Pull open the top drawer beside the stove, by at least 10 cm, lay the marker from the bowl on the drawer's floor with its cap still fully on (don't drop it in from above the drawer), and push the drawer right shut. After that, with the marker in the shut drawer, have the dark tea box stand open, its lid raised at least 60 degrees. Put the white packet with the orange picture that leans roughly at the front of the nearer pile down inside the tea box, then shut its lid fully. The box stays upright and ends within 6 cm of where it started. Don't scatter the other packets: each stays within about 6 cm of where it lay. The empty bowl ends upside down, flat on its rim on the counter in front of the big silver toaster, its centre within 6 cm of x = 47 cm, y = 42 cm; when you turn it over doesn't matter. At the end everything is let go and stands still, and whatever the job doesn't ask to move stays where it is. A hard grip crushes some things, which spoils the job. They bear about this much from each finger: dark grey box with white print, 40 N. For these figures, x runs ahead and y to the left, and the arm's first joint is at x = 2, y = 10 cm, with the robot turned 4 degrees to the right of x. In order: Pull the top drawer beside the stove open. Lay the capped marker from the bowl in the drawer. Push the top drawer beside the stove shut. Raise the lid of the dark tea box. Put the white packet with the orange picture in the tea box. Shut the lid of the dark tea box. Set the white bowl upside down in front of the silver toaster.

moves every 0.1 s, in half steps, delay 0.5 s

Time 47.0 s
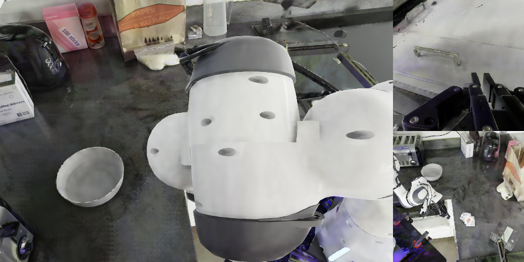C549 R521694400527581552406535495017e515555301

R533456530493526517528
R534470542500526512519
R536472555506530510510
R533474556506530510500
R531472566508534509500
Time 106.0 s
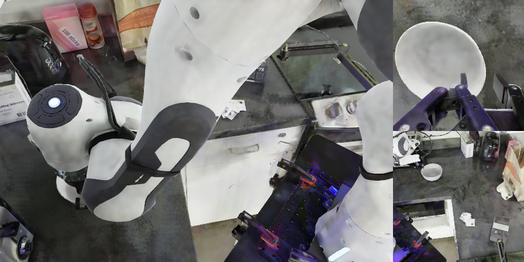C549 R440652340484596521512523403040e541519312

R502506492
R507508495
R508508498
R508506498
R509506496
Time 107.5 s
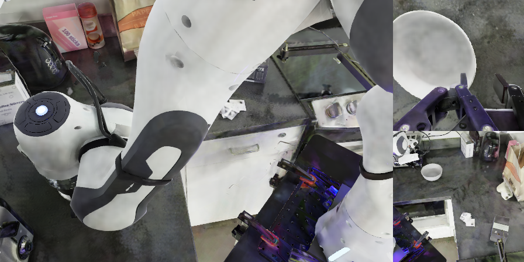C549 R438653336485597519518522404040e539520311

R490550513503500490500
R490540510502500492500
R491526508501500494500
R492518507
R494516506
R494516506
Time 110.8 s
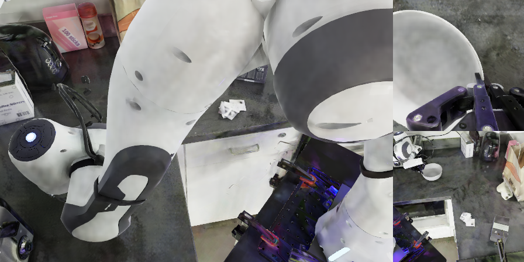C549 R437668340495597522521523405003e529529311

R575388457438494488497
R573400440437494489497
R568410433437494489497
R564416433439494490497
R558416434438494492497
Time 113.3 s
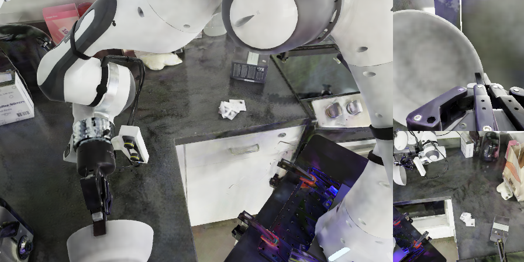C549 R458633305522517404497402482003e526540346

R473506507473502503497
R476506514481502505497
R478498518484502507497
R479498516486502508497
R479506520493504508497
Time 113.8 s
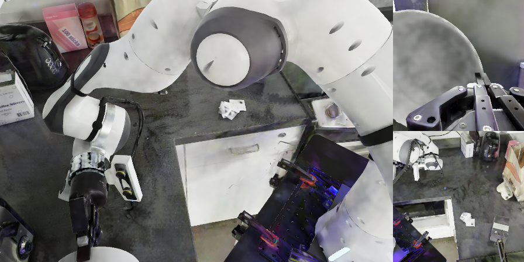C549 R453634295522487403492401512003e518557351

R478514527496504507497
R478520534501504507497
R477524536502504508497
R479526536505504507497
R480524530507504508497
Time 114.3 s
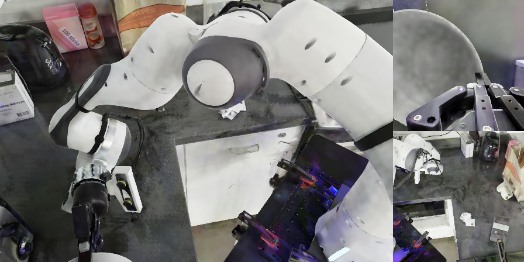C549 R452641295522478405491403521003e515569353

R480526530508504509496
R482528531511504509496
R482532531511502509496
R483534534511502509496
R483536534511504509495
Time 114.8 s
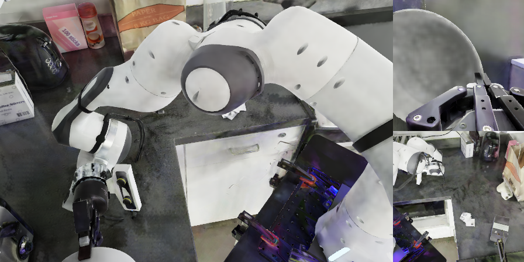C549 R450642298522475406491403524004e515573354

R485534531511504509495
R486530524511504509495
R486528520511504509495
R487526518511502509494
R488526516509502508494
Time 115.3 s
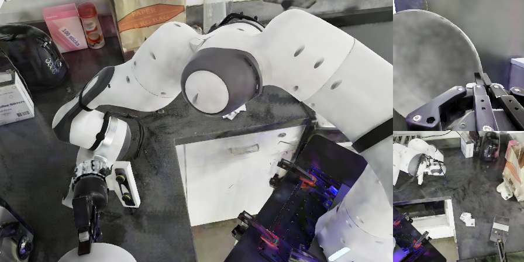C549 R450643301522476406491403523005e515575355

R488526516509502508494
R488526516509504508494
R489526515509504508494
R488524514509504508494
R488524514509504508494
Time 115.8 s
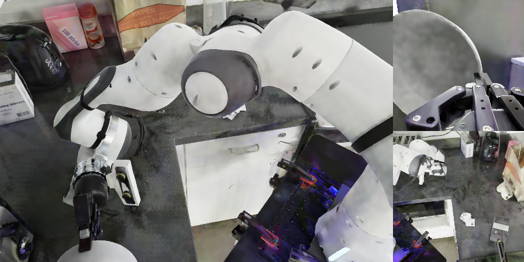C549 R449643302522476405492403523006e515576355

R488524514509504508514
R488524514509504508510
R488524514509504508509
R490502510502502508500
R492490507500500509500
R495488504501500507500
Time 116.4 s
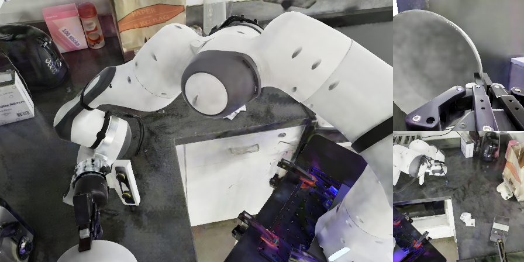C549 R449643302522476405491403523006e515576355

R499490502
R503490499
R505492499
R505492499
R510492515514500503514
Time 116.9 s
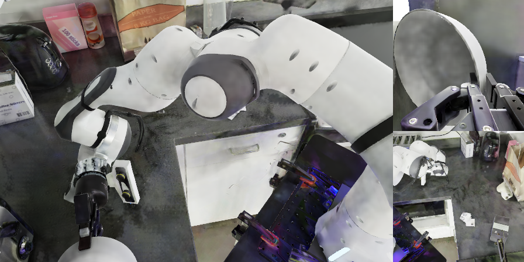C549 R448648304521481404493402518016e515578356

R514494531531500506514
R513504542543500509529
R507512543551502511519
R505526535554502510540
R507542525554502510540
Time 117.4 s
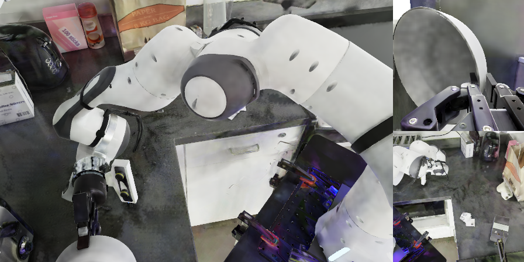C549 R447648304521482404496402518017e515577355

R509560512554502510540
R511574504552502509531
R513584501551502508522
R516590500548504509512
R517562498534504505500
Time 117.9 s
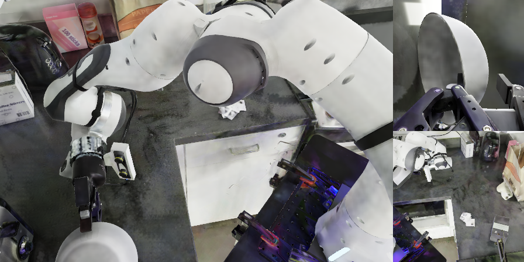C549 R447651313522509403503400491052e516566353

R520532497520504502500
R519510499510504499500
R515502502505504499500
R511500518
R505500531
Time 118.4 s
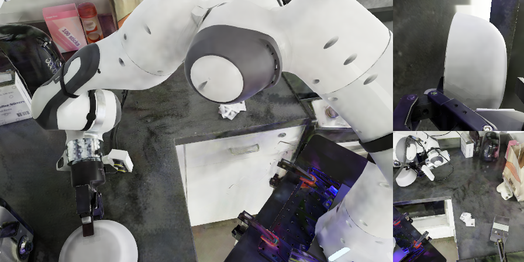C549 R445664315521539410509408462088e516558347

R501500542
R495498550
R490496554
R485496554
R485488554498500499500
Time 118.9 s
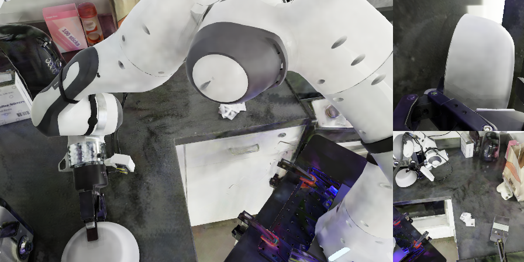C549 R446668315520547414511412454088e516555344

R485482554501498498500
R490486538
R488458537514500499500
R489430540527500501500
R492436530525502500500
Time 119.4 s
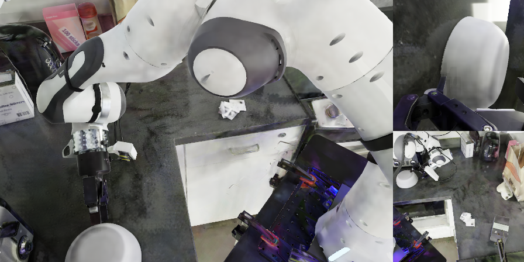C549 R446668324518550415511413451088e518555347

R496450516518504497500
R505478499510504494500
R510504494504504493500
R510516494502506492500
R507516495501506494500
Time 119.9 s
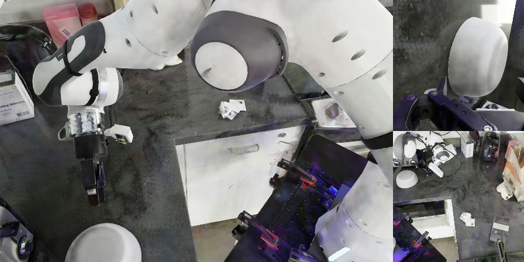C549 R444663334518555419514417446088e519553348

R505510496502504497500
R499502497
R496498495
R495494497
R497494498
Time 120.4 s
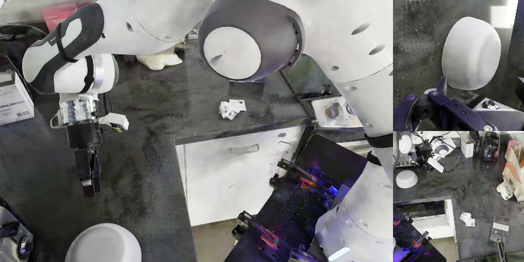C549 R443656336517561423516421441088e521547346

R497494498
R498496499
hold
hold
hold
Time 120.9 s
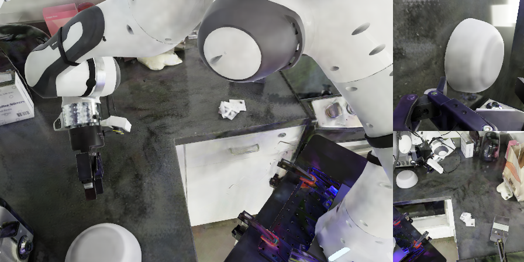C549 R443658336517562423513421440088e521547346

hold
hold
hold
hold
hold
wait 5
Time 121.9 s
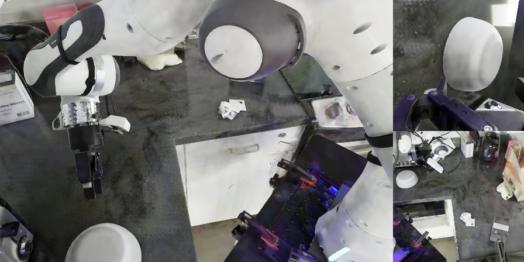C549 R443657336517562423513421440088e521547346

hold
hold
hold
hold
hold
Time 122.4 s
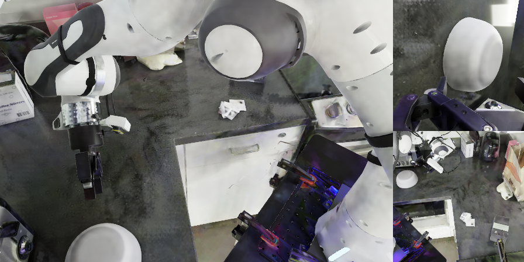C549 R443657336517562423513421440088e521547346

done
